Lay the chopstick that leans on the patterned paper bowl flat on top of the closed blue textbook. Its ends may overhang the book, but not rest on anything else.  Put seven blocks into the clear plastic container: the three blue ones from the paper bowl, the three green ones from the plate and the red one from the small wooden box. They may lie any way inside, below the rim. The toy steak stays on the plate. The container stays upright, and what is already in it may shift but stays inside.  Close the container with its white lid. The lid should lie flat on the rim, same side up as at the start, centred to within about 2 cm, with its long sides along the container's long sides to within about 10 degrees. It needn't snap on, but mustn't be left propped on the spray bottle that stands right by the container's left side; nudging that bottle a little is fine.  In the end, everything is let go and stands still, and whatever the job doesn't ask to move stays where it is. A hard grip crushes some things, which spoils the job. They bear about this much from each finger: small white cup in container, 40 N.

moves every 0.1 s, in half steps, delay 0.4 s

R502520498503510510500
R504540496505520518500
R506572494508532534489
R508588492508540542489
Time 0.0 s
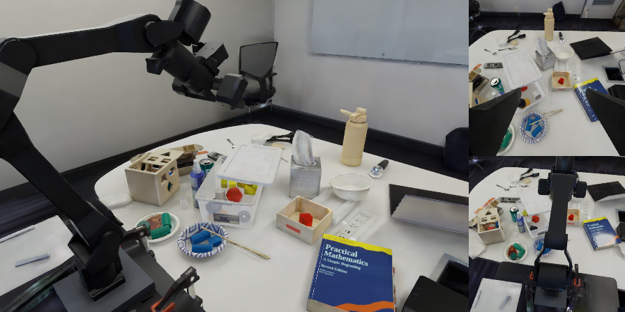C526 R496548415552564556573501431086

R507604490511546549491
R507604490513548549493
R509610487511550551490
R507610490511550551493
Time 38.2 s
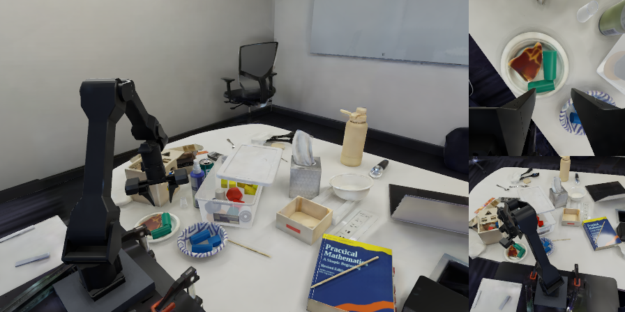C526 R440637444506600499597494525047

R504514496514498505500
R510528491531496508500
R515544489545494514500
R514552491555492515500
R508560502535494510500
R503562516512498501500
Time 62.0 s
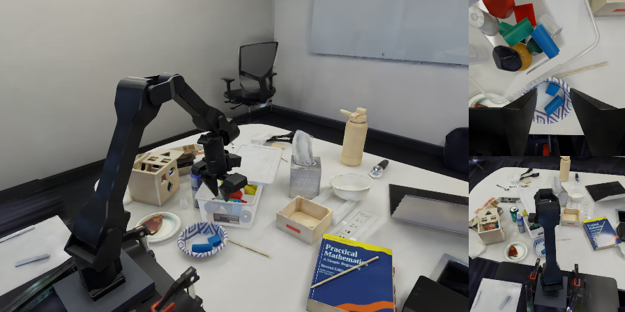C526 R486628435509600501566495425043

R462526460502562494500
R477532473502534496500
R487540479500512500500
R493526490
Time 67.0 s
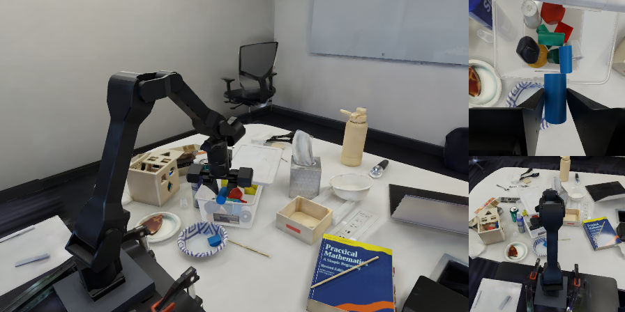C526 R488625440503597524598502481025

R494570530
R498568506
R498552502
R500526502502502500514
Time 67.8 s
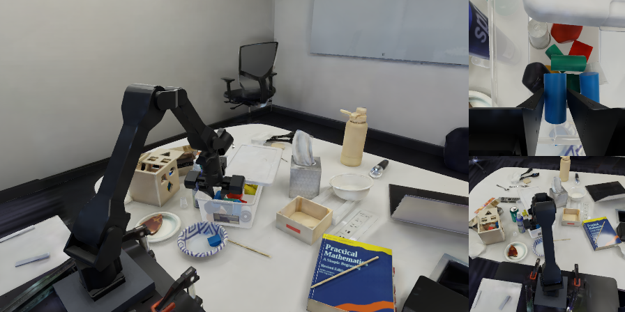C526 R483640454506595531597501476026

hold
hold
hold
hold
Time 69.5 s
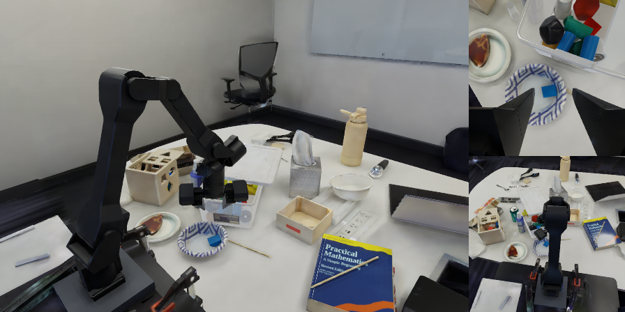C526 R482632426491593537599503516050

R498506500
hold
hold
hold
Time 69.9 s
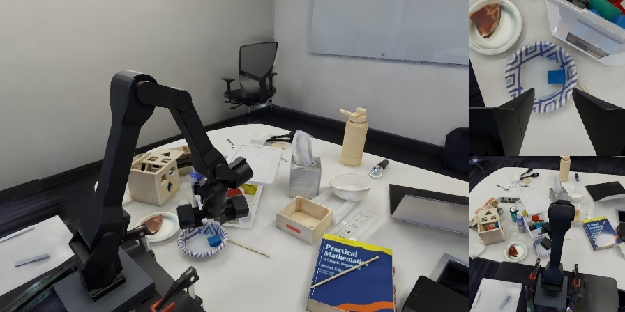C526 R480639418485591538595503530050

hold
R507522514
R518544527502498500500
R514556533
R502558530
R495546522
R497534516
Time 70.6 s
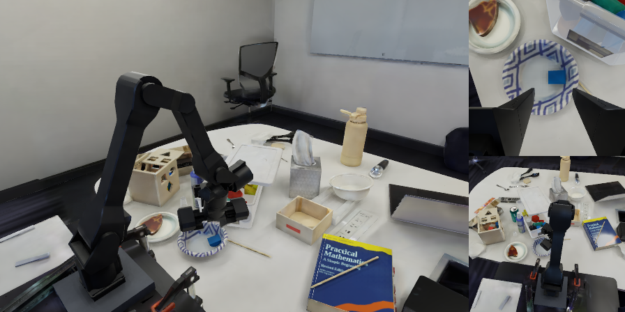C526 R481642419485591538595503531050

R499524514
R497524512
R494520504
R490514499
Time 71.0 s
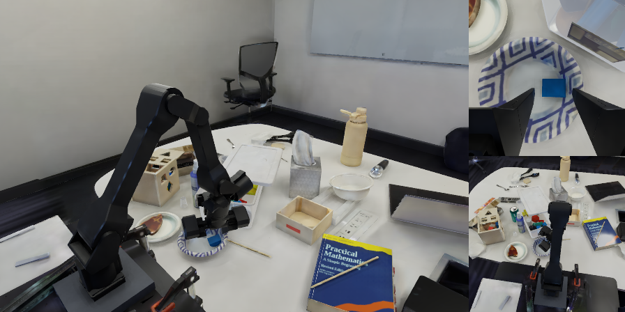C526 R481652424485591538595503532050

R484514495
R484512495
R492508496500500500472
R498502498500500500472
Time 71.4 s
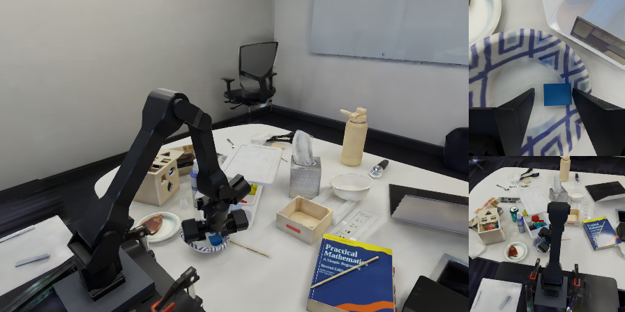C526 R480656426485591538595503531050

R500502498498500500486
R502500500500500500491
R502500500500500500491
R500502500500500500491
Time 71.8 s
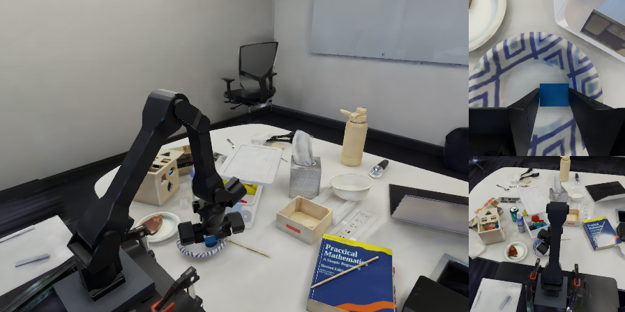C526 R477658425485591538595503532035

hold
hold
R502474494
R503448488
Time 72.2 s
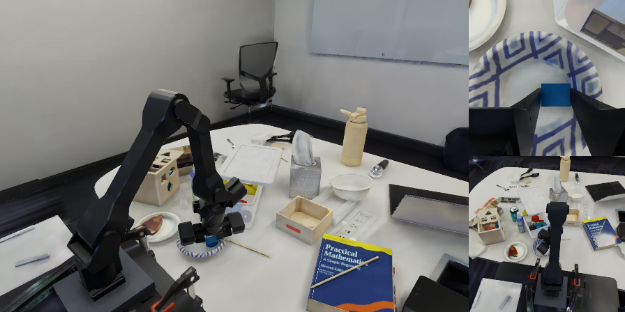C526 R478658425485591538595503532033

R509410489498504500490
R510386495496506500490
R522382529488526499490
R529388558480544499490
R536420578476556497490
R535448584474556499490
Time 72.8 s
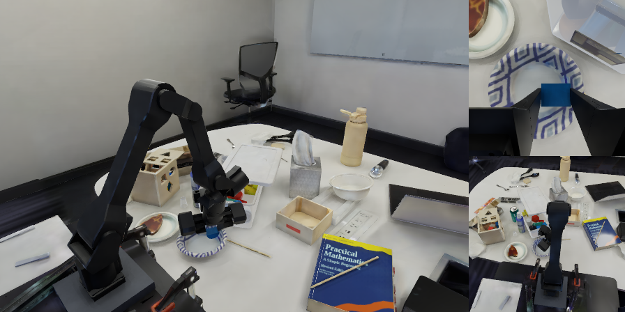C526 R479645424485591538595503531033

R530478568480546499490
R521490551484534499490
R511500525492516498490
R504500508
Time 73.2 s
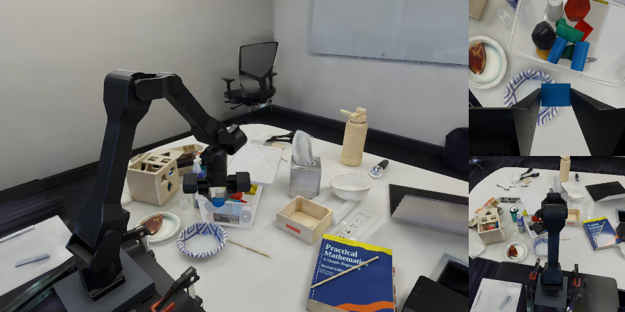C526 R485627436497596526600503501033

hold
hold
hold
hold
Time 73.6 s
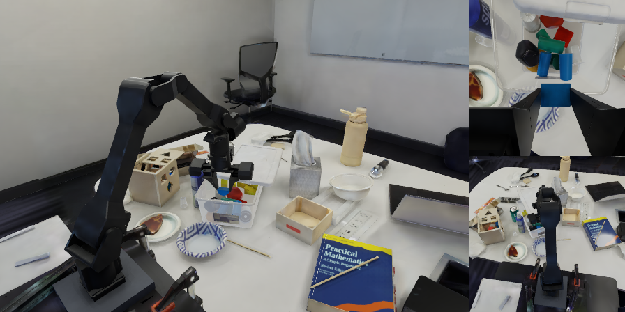C526 R489625444502599516598501481033

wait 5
R517504523502502500490
R538508544504504500490
R560514571508508498490
R573520584510510497490
R556544563506506500490
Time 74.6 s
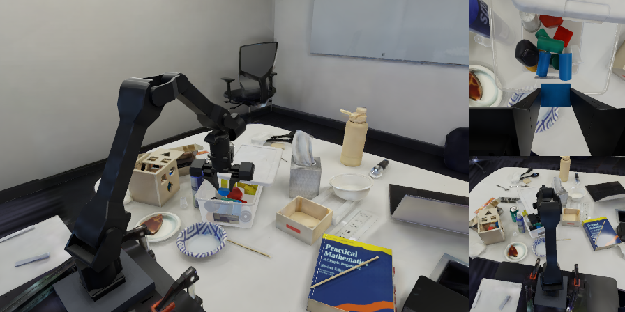C526 R490625445502599516598501481033

R530564536
R513568515
R507554512
R502526506500502500515
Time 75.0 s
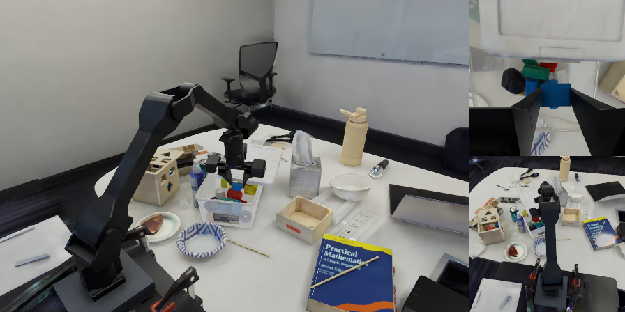C526 R501630458504598521597501476033

R500508502500502500515
R502498502502500498511
hold
R504498500
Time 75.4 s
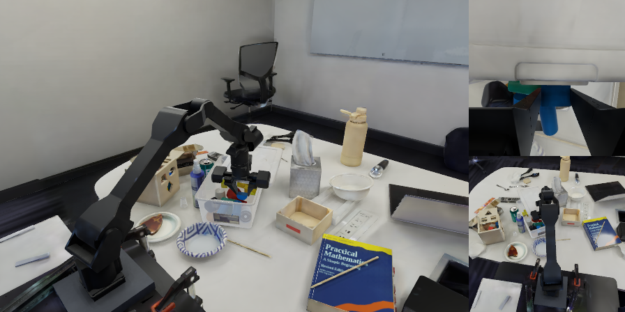C526 R503642461504598521597502476034

hold
hold
R498496502
hold
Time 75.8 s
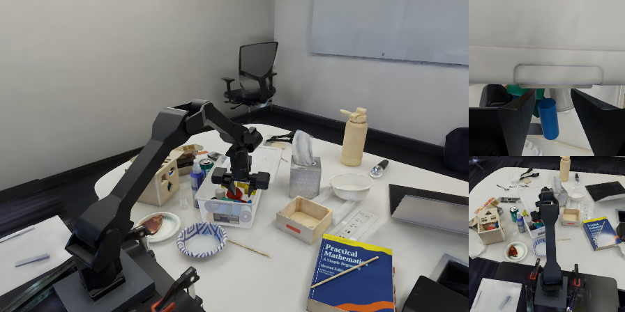C526 R503642462504598522597501476046

hold
hold
hold
R500474496
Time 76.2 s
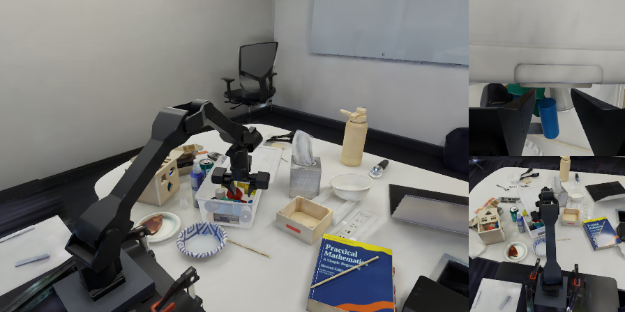C526 R503642462504598522597501476046

R500450492
R500426494502508504500
R500418496504516508500
R498440500511538517500
R498470500517556525500
R498488500520564529500
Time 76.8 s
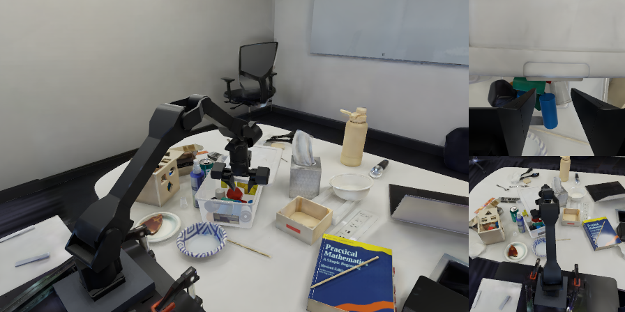C526 R503635461504598522597501475046

R500486500520564529500
R500482500520564529500
R500484500520564531500
R500482502520564529505
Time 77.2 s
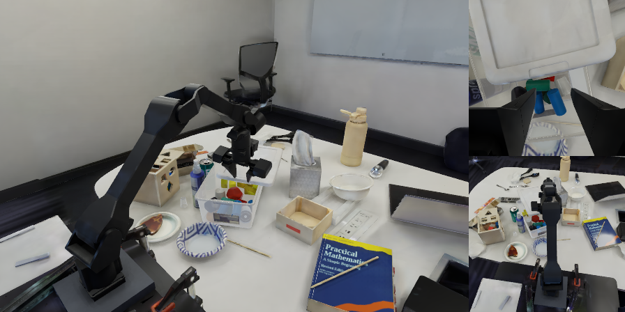C526 R504625461500596529584515449046

R502482500520564529505
R502482498520566529500
R500480500520564529500
R502482500518558527500
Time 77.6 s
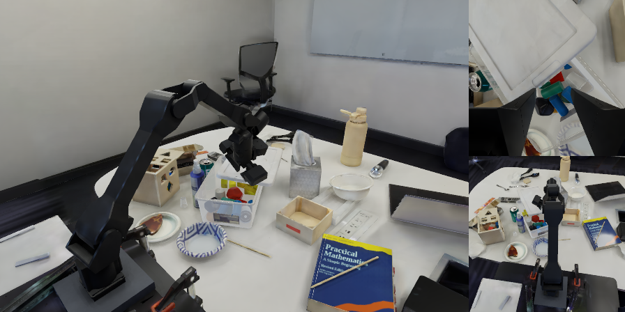C526 R504622461499591541549536420047

R502484502517552523500
R500488500511536517500
R500492500507524512500
R500494502504510506500
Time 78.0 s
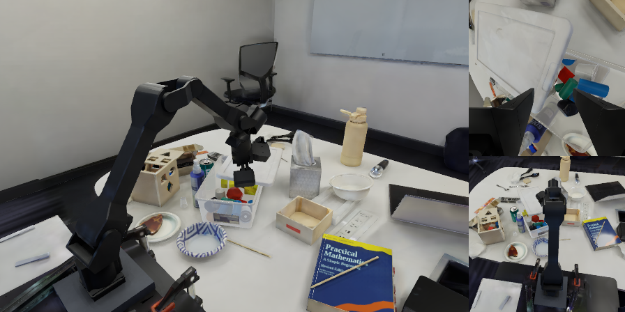C526 R504619461505586551501551414051

R498500500
hold
hold
hold
